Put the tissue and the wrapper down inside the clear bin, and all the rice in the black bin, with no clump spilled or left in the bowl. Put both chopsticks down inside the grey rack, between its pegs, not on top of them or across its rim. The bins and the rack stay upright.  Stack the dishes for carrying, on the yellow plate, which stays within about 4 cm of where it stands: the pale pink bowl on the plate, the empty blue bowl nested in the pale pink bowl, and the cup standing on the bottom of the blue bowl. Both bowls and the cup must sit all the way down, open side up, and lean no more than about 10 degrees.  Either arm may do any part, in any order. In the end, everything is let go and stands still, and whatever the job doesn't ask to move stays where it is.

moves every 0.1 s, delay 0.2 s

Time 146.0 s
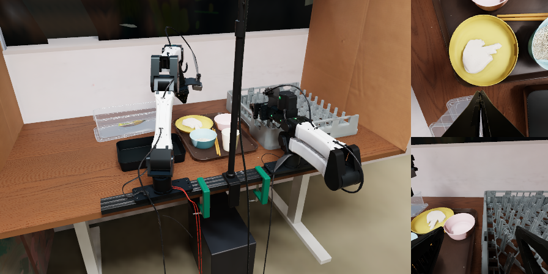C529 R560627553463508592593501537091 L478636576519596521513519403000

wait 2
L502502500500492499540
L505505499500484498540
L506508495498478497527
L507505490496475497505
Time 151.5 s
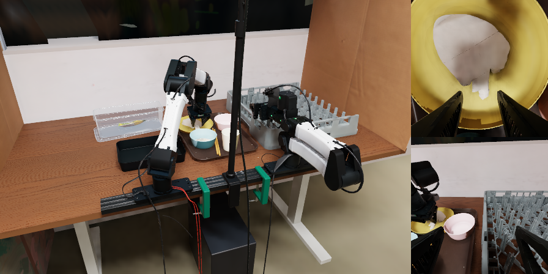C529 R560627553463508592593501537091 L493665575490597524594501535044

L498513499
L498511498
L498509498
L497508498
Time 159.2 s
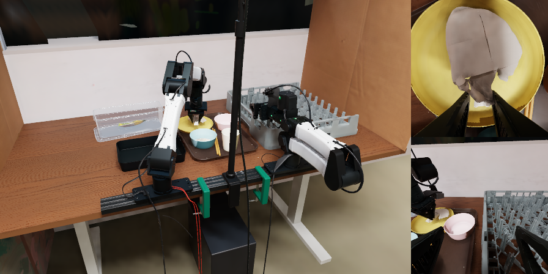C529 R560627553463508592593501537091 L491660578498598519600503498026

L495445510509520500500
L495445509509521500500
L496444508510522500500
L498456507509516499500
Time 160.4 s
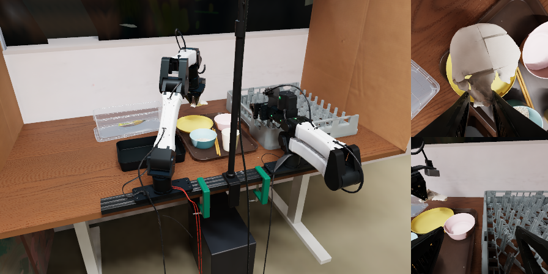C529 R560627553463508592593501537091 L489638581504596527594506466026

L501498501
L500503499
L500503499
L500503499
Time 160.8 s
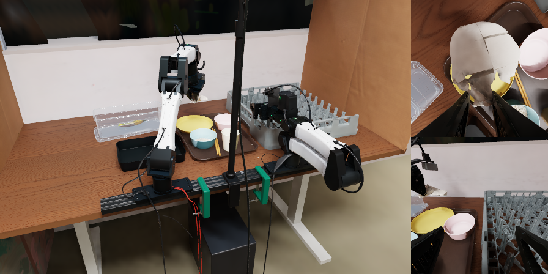C529 R560627553463508592593501537091 L489634582505595530594506466026

L500503499
L500503499
L500503499
L500503499
L500503499
L500503499
L486498499500505503500
L471494499501509506500
L460490499502513508500
L454487498503515509500
L455486497504517510500
L457487497503518510500
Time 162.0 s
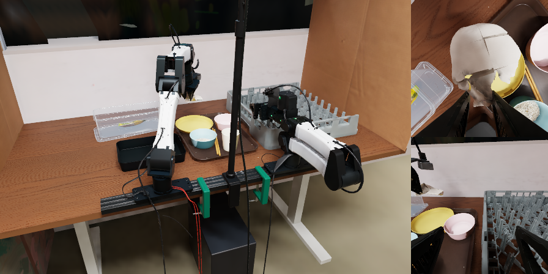C529 R560627553463508592593501537091 L480633582503595531591510460026

L457490498503519511500
L456493498503519511500
L456494497503519511500
L470495497502515508500
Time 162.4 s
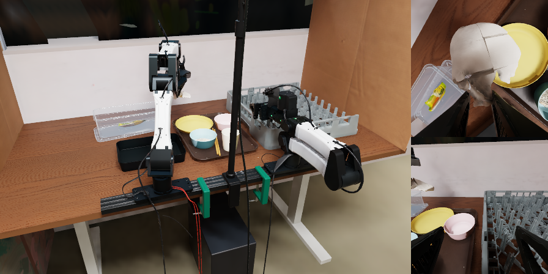C529 R560627553463508592593501537091 L466629582500594535584519449026

L471497498501515507500
L468499499502516507500
L461499499502517508500
L470500497501513506500
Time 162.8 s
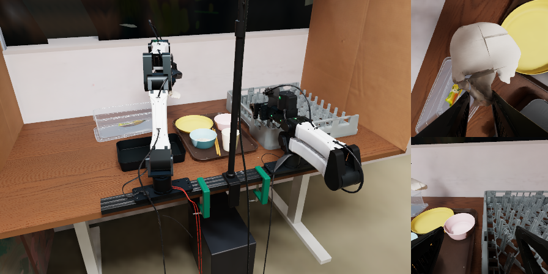C529 R560627553463508592593501537091 L454628582497593538574527439026

L472500497502514506500
L470500499502516506500
L465500498502518506500
L472499498502514505500
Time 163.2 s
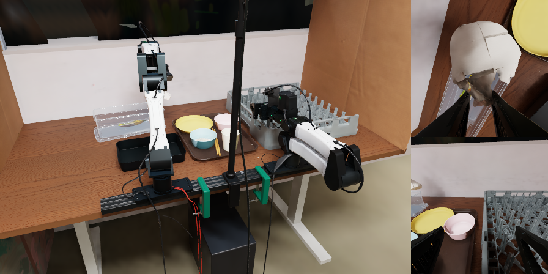C529 R560627553463508592593501537091 L442628582494591540565534432026

L472501501502514505500
L470503501502516506500
L465504503502518506500
L471505503502514505500
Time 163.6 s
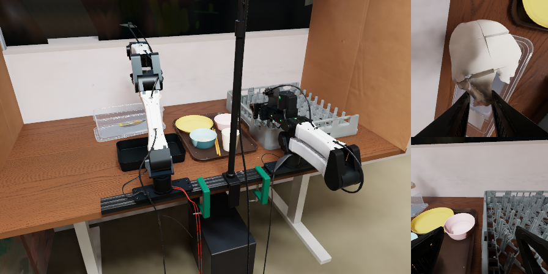C529 R560627553463508592593501537091 L430627581493590543555539426026

L477519505497511505500
L481535506493510505500
L480545506490509505500
L485553503487505506500
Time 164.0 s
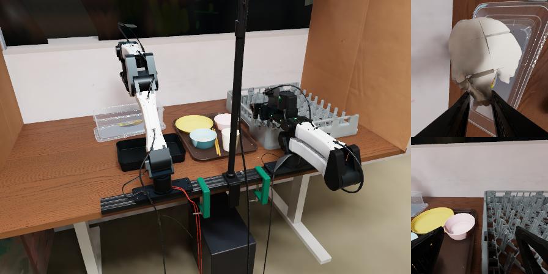C529 R560627553463508592593501537091 L420626580492589545544544422026

L487551501487501507500
L492546501487499506500
L494537501490499505500
L498535501490499504500
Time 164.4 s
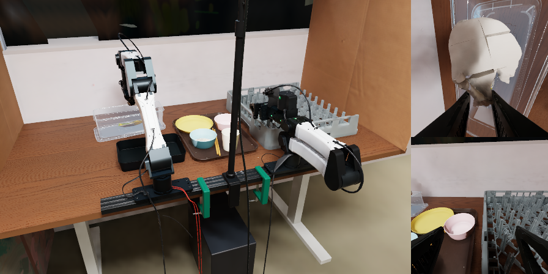C529 R560627553463508592593501537091 L416638580489593536539537416026

L500530501492499504500
L500530502492499504500
L500530501492499503500
L499530501493498503500
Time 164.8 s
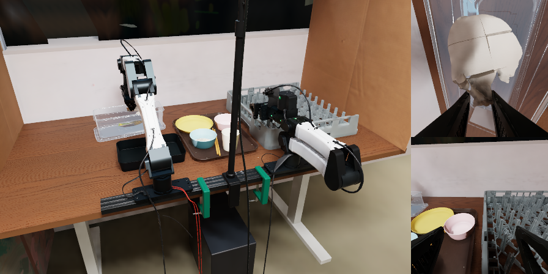C529 R560627553463508592593501537091 L415645580485594530538533414025

L499526501494498502500
L500524501494498502500
L501526501494499502500
L501527502494499502500
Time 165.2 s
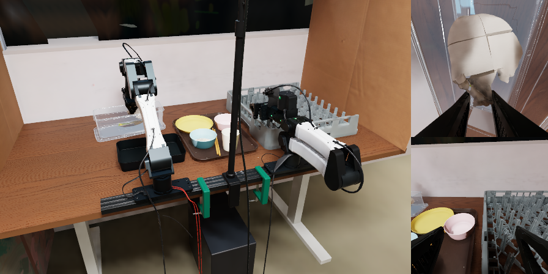C529 R560627553463508592593501537091 L415649580482595525538530413025

L501523502494499502500
L501520502495499501505
L501517502496499501500
L501514502
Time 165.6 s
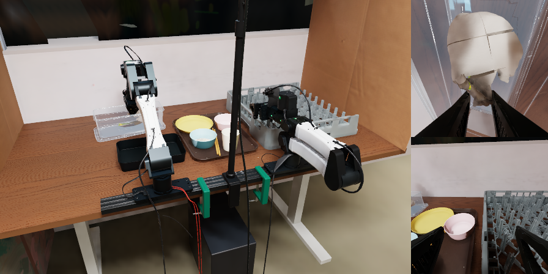C529 R560627553463508592593501537091 L415652580481596522538528412025

L501514502
L501514502
L501513500
L501508500
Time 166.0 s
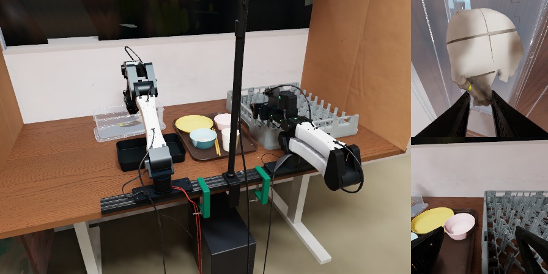C529 R560627553463508592593501537091 L415653580480596521539528412025

L500502500
hold
hold
hold
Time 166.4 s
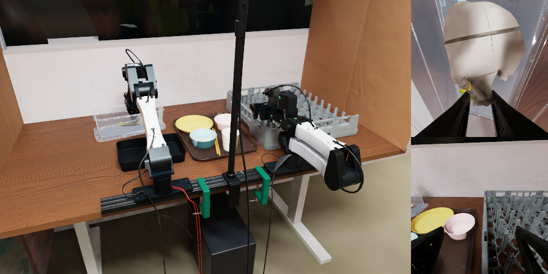C529 R560627553463508592593501537091 L415656580480596519539526411025

hold
R493504503497495494460 L500499500501500500517
R487508505494491489460 L500499500501500500517
R481513507491487483467 L500499500500500500511
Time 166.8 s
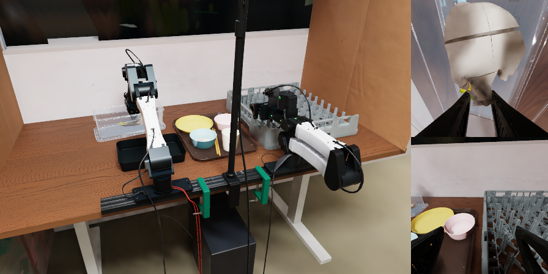C529 R560627553462507592593501538081 L415656580480596519539526411028

R478511507491484481484
R479506506494484483492 L500484501505501498500
R481505505495485485500 L500469502509503496500
R483504505496486486500 L500455503513504494500
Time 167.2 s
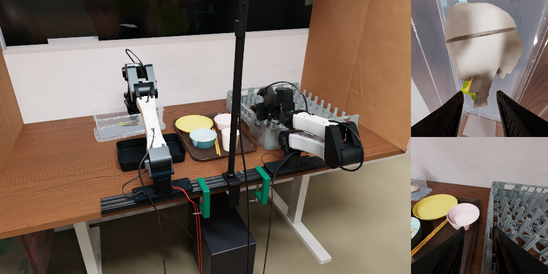C529 R555632555455523586587493548037 L415656580480596519539526412042

R488501504498490490500 L501456502512504494500
R488502505497490489500 L506451499513503492500
R486505506496489488500 L513451497514502490500
R486505506496489488500 L516454496513502489500
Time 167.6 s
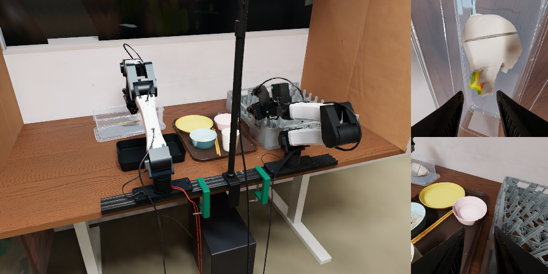C529 R551634556448533579580485559036 L415649582484595527539532413042

R485507505495489488500 L526464491510499487500
R485506505495488487500 L534478485506495485500
R483506506495487487500 L541489482503492484500
R483506506496487487500 L544490482503491483500
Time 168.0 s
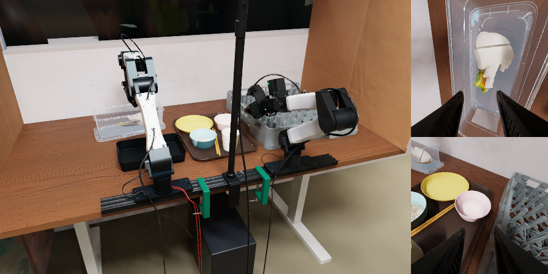C529 R548636558447544572572480566036 L420639580492593536542536416042

R482506505496487487500 L549488483503491483500
R483506505496487488500 L548486483504490483500
R483506506496487488500 L547488483504490483500
R484507506496487487500 L547491481503489482500
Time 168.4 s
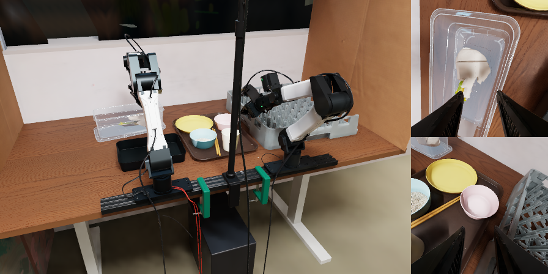C529 R543639560446557562562477575036 L432639574502594535554529421042

R483506506496487488500 L547493481502490482500
R483507507496487488500 L547495481501490481500
R484508507495487487500 L547497481501490481500
R484508507495487487500 L547498480501489481500
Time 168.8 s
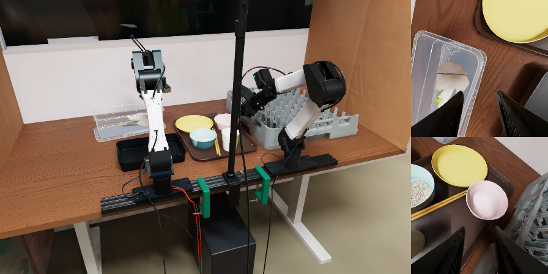C529 R539641561447568551549475583036 L446640568511593536565521427042

R485508508496488487500 L547500479501489482500
R486509508497488487500 L547502479500489482500
R487510508496489487500 L546503479500490481500
R491509507498492490500 L532501484500492485500
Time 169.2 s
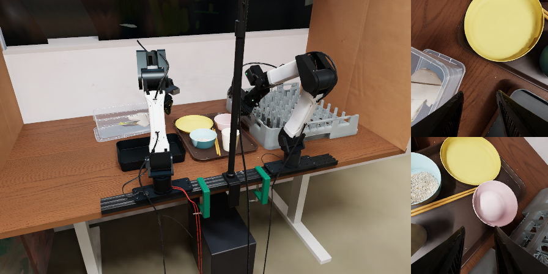C529 R534643562450577540536477591036 L459642563521590538574511434042

R490508508498492490500 L532501483499492485500
R490510507496491489500 L535503483500492485500
R488511508496490488500 L540505480499492484500
R491510507497491490500 L532502483499494486500
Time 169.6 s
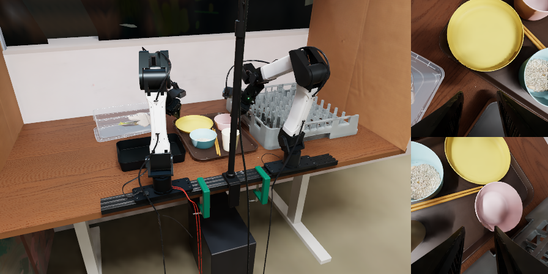C529 R531645563455583532525477594036 L470646559528587541581501441042

R492509506498492491500 L527501485499494488500
R493509506498493492500 L524500487500494489500
R492510505497493492500 L524500486500495490500
R494510504497494493500 L520499487499496490500
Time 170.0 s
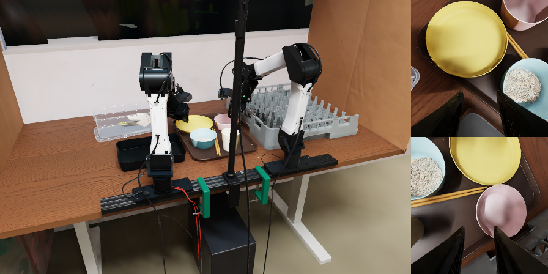C529 R529646565460588526516479596036 L479649555534584542584493447042

R494510504498495494500 L516498489499497491500
R495509504498496494500 L514497490500498493500
R496509503498496494500 L514497491501499494500
R496509503498496495500 L513496491501499494500
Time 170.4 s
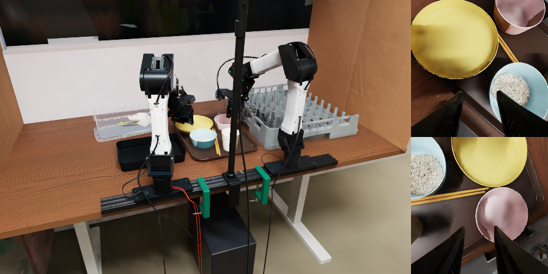C529 R527647565463590522511481598036 L484651553537582543586486452042

R496509503498496495500 L512497492501499494500
R496510503498496495500 L512497491500499494500
R497510502498497496500 L509496492500500495500
R498509501498498496500 L507495493501501496500
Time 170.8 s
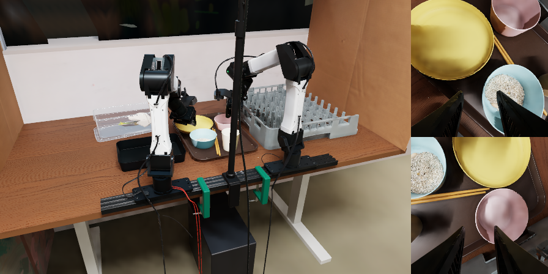C529 R526647566465591520508481598036 L487652552539581544587484454042

R498508501498498497500 L505493495502501497500
R498508501498498497500 L505494495502501497500
R498509501498498497500 L505494495502502497500
R499508500499499497500 L504494494501502497500
